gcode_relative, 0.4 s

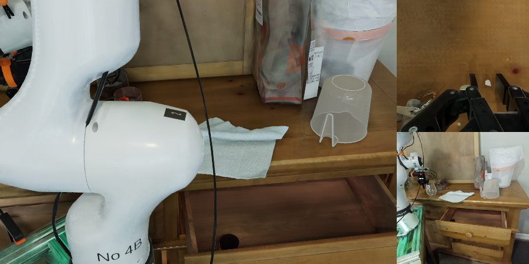R 121 491 24, 1 -2 -100, -80 59 -2, 29. Camera -187 -390 604, 54 60 -58, 74 -67 0

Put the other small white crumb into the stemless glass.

G91 G1 X-0.3 Y-0.1 Z-1.4 A0.0 B0.0 C0.0 S28.7
